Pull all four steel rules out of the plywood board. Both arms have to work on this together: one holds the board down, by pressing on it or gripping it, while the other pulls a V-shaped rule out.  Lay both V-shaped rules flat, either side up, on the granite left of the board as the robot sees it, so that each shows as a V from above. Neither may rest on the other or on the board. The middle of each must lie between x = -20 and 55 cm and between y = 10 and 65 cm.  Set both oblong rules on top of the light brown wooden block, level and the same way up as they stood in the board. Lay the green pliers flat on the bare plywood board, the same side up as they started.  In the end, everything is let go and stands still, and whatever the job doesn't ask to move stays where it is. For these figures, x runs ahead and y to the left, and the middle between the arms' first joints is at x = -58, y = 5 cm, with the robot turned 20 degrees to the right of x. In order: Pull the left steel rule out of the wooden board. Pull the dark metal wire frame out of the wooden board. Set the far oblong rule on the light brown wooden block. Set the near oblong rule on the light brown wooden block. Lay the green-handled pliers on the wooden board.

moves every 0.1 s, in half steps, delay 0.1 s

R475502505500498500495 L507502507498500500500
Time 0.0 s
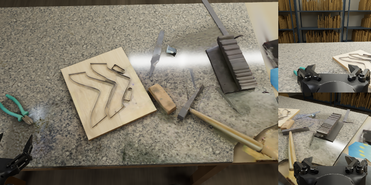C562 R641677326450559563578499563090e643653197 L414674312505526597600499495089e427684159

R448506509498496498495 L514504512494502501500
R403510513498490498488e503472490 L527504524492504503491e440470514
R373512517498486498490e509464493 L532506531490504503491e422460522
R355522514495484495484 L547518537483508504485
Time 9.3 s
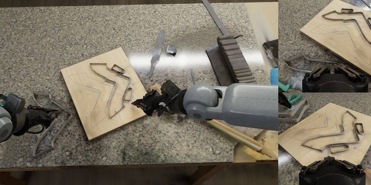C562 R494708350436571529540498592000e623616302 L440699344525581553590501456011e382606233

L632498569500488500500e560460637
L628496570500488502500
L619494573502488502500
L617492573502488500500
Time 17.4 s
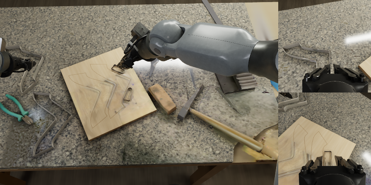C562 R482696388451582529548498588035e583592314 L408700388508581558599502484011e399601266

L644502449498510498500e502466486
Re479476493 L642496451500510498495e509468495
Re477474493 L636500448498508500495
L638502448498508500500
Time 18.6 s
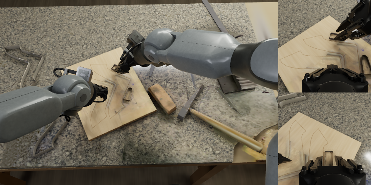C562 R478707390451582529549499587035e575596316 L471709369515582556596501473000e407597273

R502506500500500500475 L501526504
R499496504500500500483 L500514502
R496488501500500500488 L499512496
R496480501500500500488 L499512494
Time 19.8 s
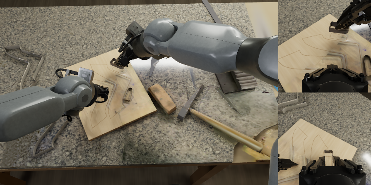C562 R478697390451583529548498587023e576591314 L471710369515582556596501473000e408599274

L500494502
L500494502
L500494502
L500496502
hold
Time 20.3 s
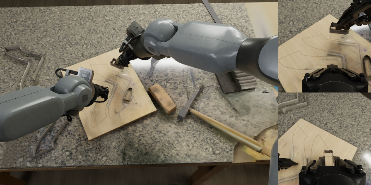C562 R478697390451583529549499587023e576591314 L471710369515582556596501473000e407599274

hold
hold
R518500484500486500490
R536500471500472500490
R578500458500454500490
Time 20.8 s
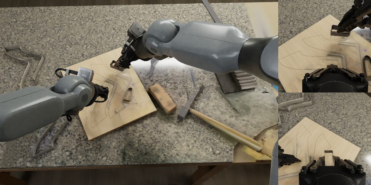C562 R481697386448582523538499592023e580590313 L471709369515582556596501473000e407599274

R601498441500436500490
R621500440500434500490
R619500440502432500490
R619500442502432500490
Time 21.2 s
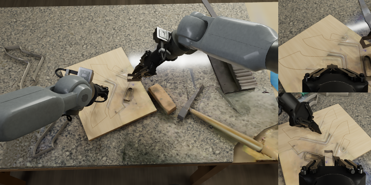C562 R501697369443582493486499599023e590590311 L471709369515582556596501473000e407599274

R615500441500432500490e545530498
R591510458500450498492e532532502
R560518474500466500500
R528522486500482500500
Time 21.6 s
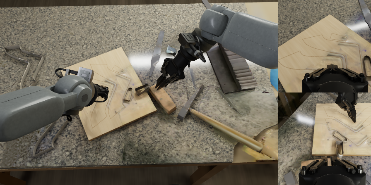C562 R520698358451582471447499585011e596593310 L471709369515582556596501473000e407599274

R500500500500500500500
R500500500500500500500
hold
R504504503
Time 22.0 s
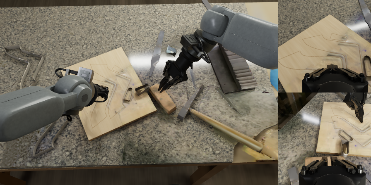C562 R521699357452582470445499584011e596594311 L471709369515582556596501473000e407599274

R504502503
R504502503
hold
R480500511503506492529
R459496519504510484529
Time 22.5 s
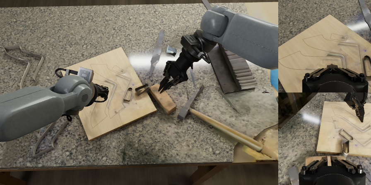C562 R520699359453583472448500585019e593593311 L471709369515582556596501473000e407599274

R433492521507514475520
R418494527511518467505
R431500515507508479500
R451510505503500494500
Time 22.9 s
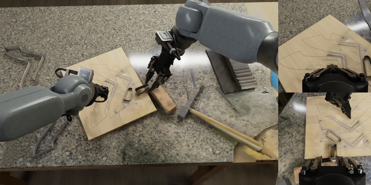C562 R506699363466592480457504590039e582590312 L471709369515582556596501473000e407599274

R479526503
R488534498
R494530497
R498524498e507520509
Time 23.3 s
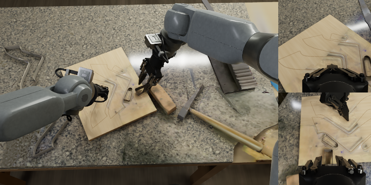C562 R504704363466592480458504590039e578591314 L471709369515582556596501473000e407599274

R500514500500500498471e507516505
R498504500500500500471
R500498502500500502480
R500498502500500502488
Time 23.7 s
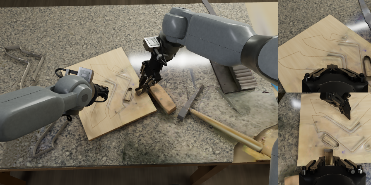C562 R503706363467592480457504590023e578593315 L471709369515582556596501473000e407599274

R502500502500502500488
R500500502500502500488
R500490500500500502490
R500480500499500504490
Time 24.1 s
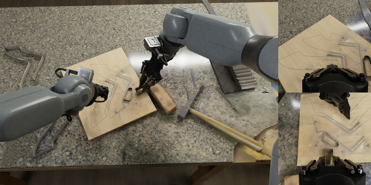C562 R504705363466592480457504590023e580594315 L471709369515582556596501473000e407599274

R498474500498500518490
R496474499494500529490
R506484503494502525490
R506490503495502520490
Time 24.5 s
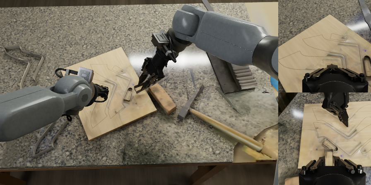C562 R503701363453585477456500590023e585595314 L471709369515582556596501473000e407599274

R502492500496502512490
hold
hold
hold
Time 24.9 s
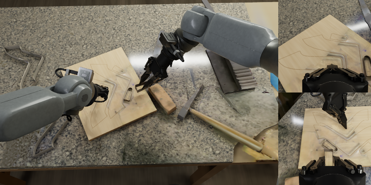C562 R503700363448582476457499590023e590597314 L471709369515582556596501473000e407599274

hold
R519500497500496500490
R538500491500492500490
R569502485500490500490
R588500478500486500490
R575506482500488498490
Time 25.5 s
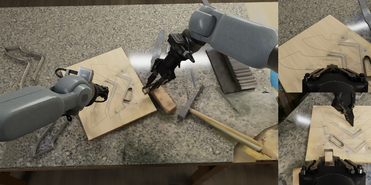C562 R515700359450582472449499586023e594597313 L471709369515582556596501473000e407599274

R552510489500494498490
R525516493
R510518497
R502514498500500500514
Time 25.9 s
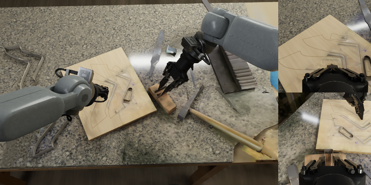C562 R521702358451582470446499584023e598598311 L471709369515582556596501473000e407599274

R502508498500498500510
R502504500500500500507
R502502500
R502502500
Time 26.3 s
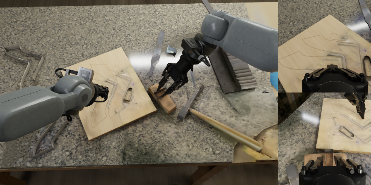C562 R522703358451582470446499584032e599597311 L471709369515582556596501473000e407599274

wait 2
R502476500
R500452500
R469452504502524500510
R439468504502550500510
R426486492500560502519
